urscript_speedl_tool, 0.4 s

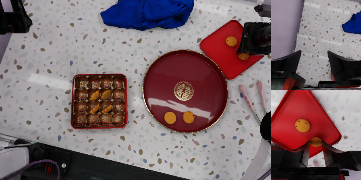R 409 705 301, 4 94 33, 100 -1 -9, 40. L -336 515 309, 1 71 70, 100 0 -1, 89. Camera 735, 1 98 21, 100 -1 0

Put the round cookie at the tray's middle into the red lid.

speedl(in_tool([0.001, 0.000, -0.001, 0.00, -0.01, 0.00]), a=5) # right
rq_move(168) # right
speedl(in_tool([0.000, 0.000, 0.000, 0.00, 0.00, 0.00]), a=5) # left
rq_move(0) # left
